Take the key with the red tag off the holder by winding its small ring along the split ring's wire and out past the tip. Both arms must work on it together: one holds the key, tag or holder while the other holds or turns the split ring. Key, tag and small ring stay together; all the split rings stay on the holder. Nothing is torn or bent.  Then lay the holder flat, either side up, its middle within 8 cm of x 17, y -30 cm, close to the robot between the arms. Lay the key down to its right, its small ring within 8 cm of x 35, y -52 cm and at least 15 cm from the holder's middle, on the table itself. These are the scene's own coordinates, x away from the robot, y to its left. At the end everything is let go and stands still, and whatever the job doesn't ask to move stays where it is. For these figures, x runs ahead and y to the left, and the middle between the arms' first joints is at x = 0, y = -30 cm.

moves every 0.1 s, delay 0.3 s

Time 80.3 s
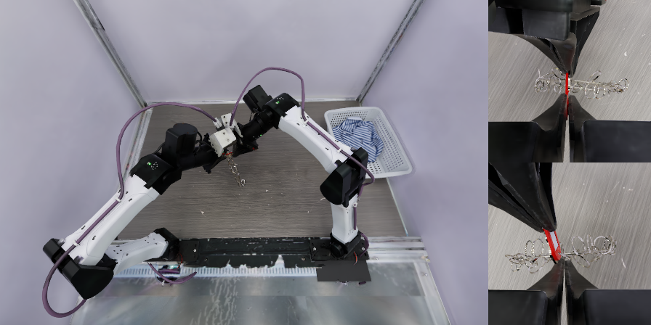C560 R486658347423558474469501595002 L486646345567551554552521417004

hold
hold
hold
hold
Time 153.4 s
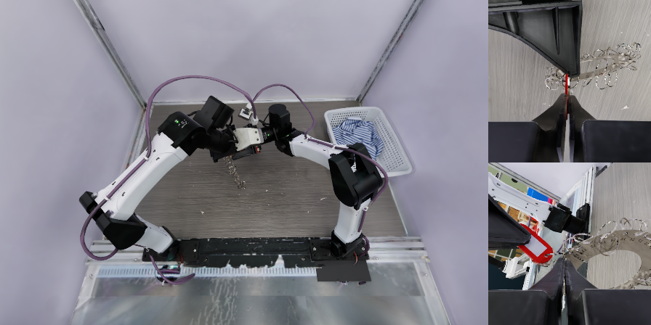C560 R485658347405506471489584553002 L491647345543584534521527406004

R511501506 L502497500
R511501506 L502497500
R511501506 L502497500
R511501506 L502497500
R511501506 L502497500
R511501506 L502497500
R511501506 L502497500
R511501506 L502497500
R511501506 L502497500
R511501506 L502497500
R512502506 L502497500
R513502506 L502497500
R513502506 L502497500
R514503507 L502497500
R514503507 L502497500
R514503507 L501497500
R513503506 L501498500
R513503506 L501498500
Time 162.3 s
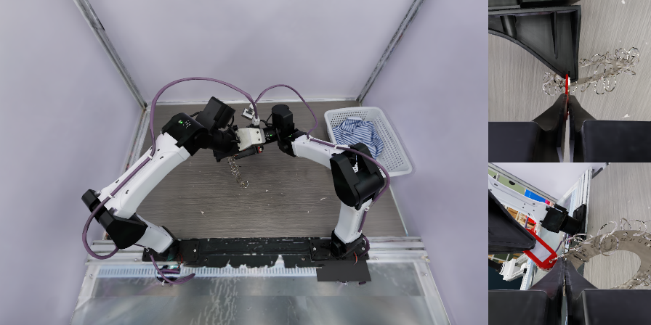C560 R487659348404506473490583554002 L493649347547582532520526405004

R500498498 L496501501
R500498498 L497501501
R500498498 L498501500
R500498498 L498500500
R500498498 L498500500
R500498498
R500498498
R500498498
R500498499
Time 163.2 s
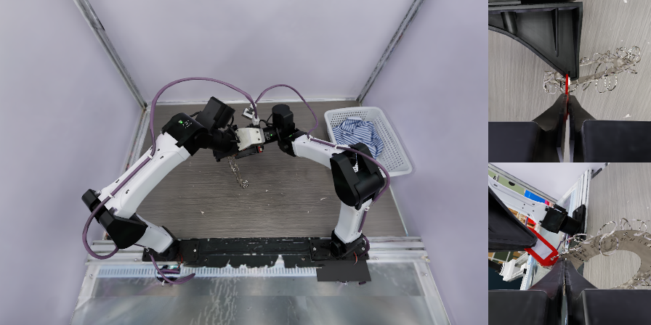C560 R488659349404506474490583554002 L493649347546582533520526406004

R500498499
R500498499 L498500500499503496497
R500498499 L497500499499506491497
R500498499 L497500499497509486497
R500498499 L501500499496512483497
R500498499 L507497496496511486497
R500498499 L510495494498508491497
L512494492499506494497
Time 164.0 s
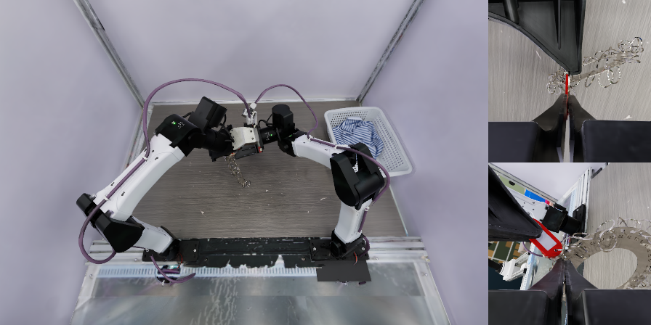C560 R488659348404506473490583554002 L491650348551580531520525405004

L512492491500505495497
L512491490500504495497
L511489489500504496497
L511489489500504496497
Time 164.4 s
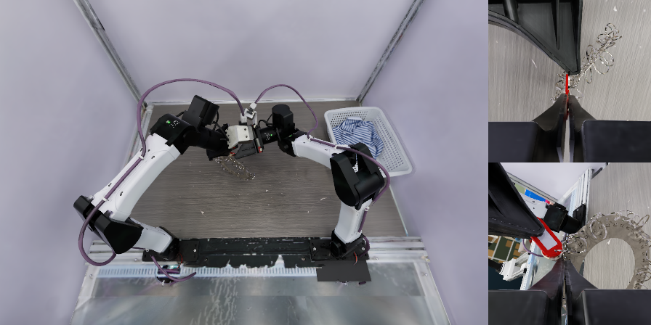C560 R488659348404506473490583554002 L490650347558577526517520403004

L510489490500503496497
R499499501 L510490491500503495497
R499499502 L509490491500503495497
R499499502 L509490491500503495497
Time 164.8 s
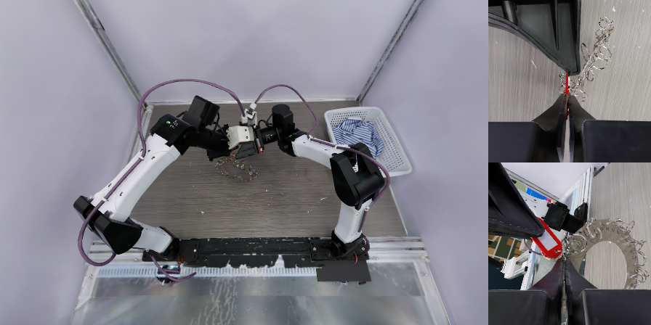C560 R488659348404506472489583554002 L490649347558577526516520403004

R499499502 L510490491500503495497
R499499502 L509490492500503495497
R499499502 L508491493499502496497
R499499502 L506493496499501496497
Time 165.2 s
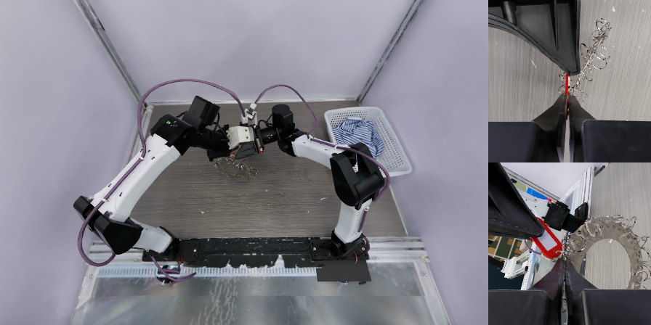C560 R488659348404505472489584554002 L491649347558577526516521403004

R499499503 L505494497499501497497
R499499503 L505496497499501497497
R500500504 L504496497499501497497
R500500504 L504497497
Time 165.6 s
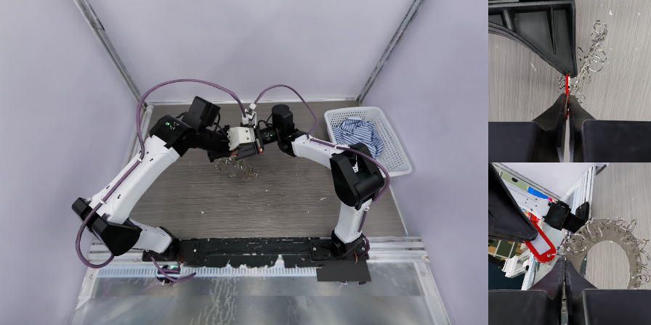C560 R488659347404505471488584554002 L491648345560576526515521403004

R500500504 L503497498
R500500504 L503497498
R500501504 L502498498
R500501504 L502499498
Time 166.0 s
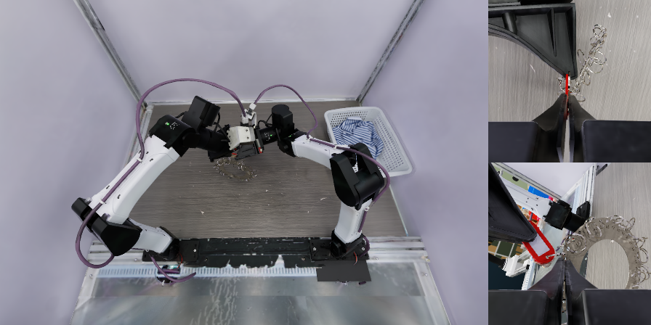C560 R488659347405505470488584554002 L492647345560576525515520403004

R500501503 L502499498
R499502503 L502499498
R499502502 L501499498
R499502502
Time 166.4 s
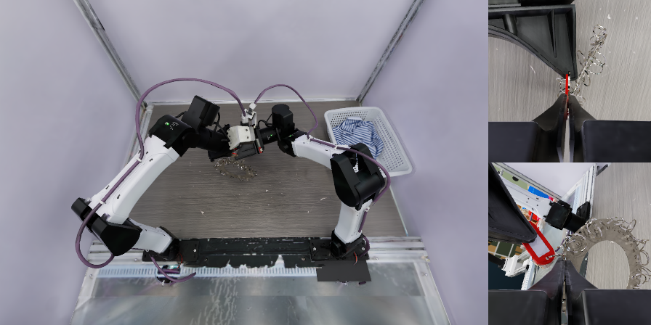C560 R488658347405505470488583554002 L492647345561575525515520403004

R499502502
R499502502
R499502502
R499502502
R499502502
R499502502
R499502502
R499502502 L499499498
R499502502 L498498498
R499502502 L496497498
R499502502 L494497498
R499502502 L492497498
R500502502 L491496498
R500502502 L492497498
R500502501 L494498497
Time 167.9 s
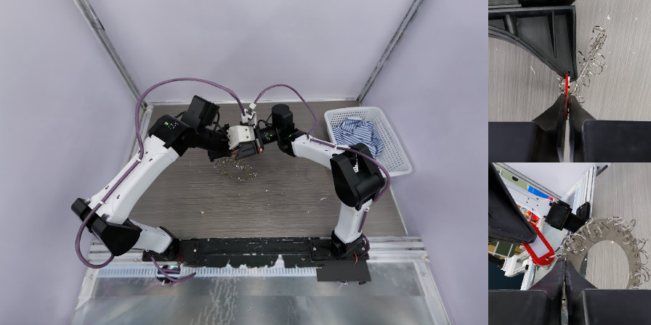C560 R488658347405505471488583554002 L492647345561575525516520403004

R501502501 L495498497
R501502501 L495499497
R501502501 L495499497
R501502501 L495499497
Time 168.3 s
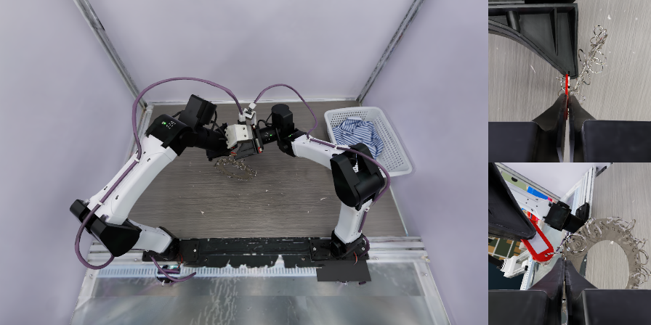C560 R487658347404505471488583555002 L491646345562574525516520403004

R501502501 L495499497
L496499497
L497499497
R501502501 L498499497
L499499498
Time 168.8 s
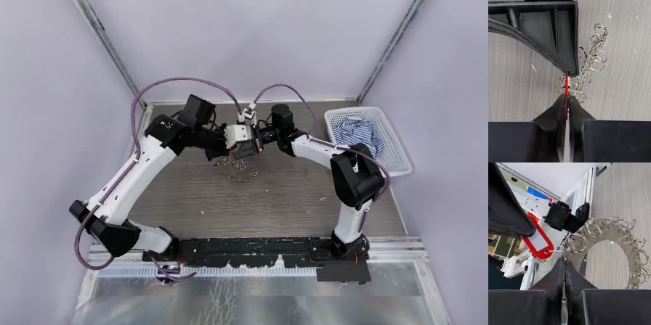C560 R487658347404505471488583555002 L490646345562574525515520403004

L500499498
L500499498
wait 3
R501502501
R501502501
R501502501
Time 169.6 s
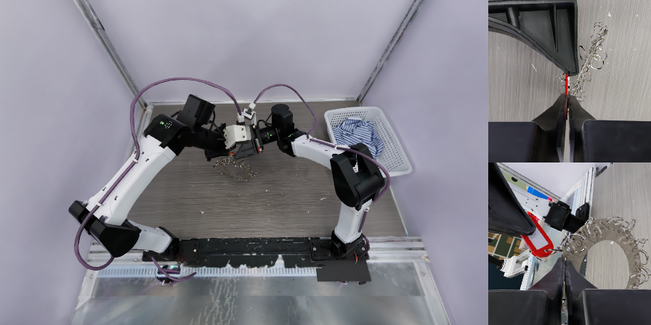C560 R487658347404505471488583555002 L490646345562574525515520403004

R501502501 L501503503501501501497
R501502501 L502507507
R501502501 L503509508502502502497
R501502501 L505511510503502503497
R501502501 L507512509503502503497
R501502501 L509513508504503504497
R501502501 L510513508504503504497
R501502501 L512513508505503505497
R501502501 L511511506505503505497
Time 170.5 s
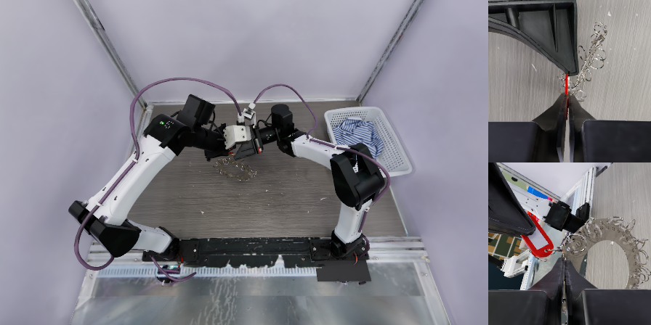C560 R487658347404505471488583555002 L490646345562575525514521403004

R501502501 L511509505505504505497
R501502501 L510506502505504504497
R501502501 L510503500505504504497
R501502501 L510501498504504504497
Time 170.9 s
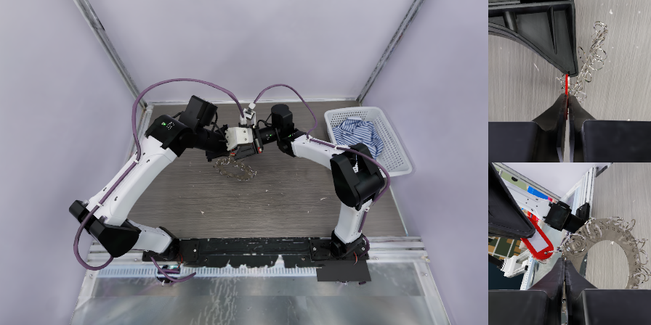C560 R487658347405505471488583555002 L491646345560575526513523404004

R501502501 L510499497504504504497
R501502502 L509498496504504504497
R500503503 L508497496504504503497
R499504504 L508499497503504503497
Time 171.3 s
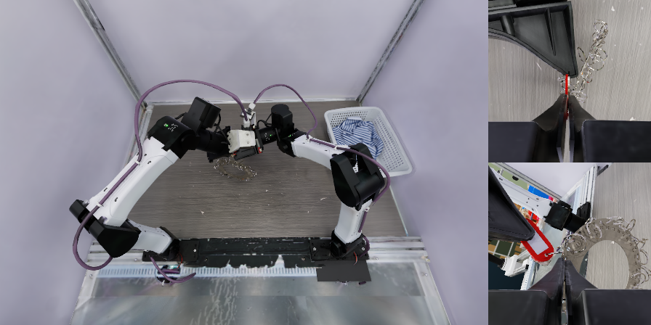C560 R487658346405505470487583554002 L491646344558577527510526404004

R499505505 L507500498503504502497
R499506505500503499498 L507500499502503501497
R499506506500503499498 L508500500502503501497
R499506505500503499498 L508500500502503501497
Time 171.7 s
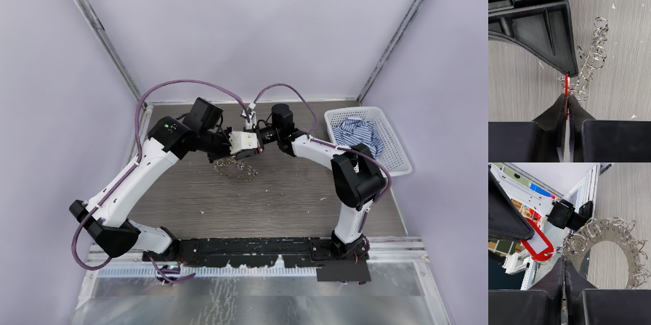C560 R488657346405504469486583555002 L492646343557577528509529405004

R499506506500503499498 L508500500502503501497
R499506506500503499498 L508501500502503501497
R499506506500503499498 L508501500502503501497
R499506506500503499498 L508501500502503500497
R499506506500503499498 L508501500502503501497
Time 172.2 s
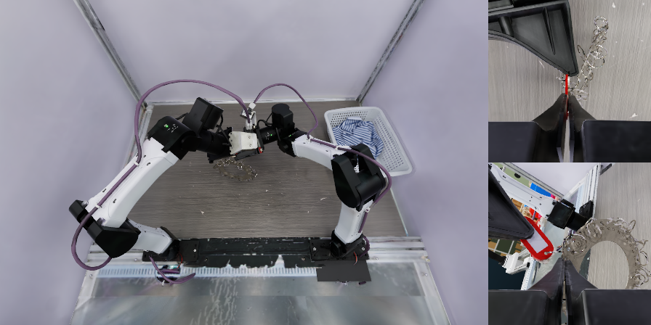C560 R488657346405504469486583555002 L492645343556578528508529405004

R499506506500503499498 L508501500502503501497
R499506506500503499498 L508502499502503501497
R499506506500503499498 L508501500502503501497
R499506506500503499498 L508505503502503501497
R499506506500503499498 L507507505501503500497
R499506506500503499498 L507509507502503500497
R499506506500503499498 L507509507501503500497
R499506506500503499498 L507511509501503500497
R499506505500503499498 L507513511
R499506505500503499498 L507515512
R499506505 L508516513
R499506504 L508517513
R500506503 L509516512
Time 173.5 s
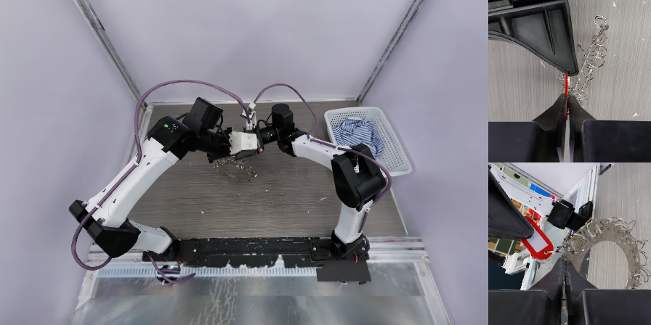C560 R488657346405504469486582555002 L491645343556578528507530405004

R500505502 L509516511
R500505501 L509515510
R500505501 L509515510
R500505501 L509515510
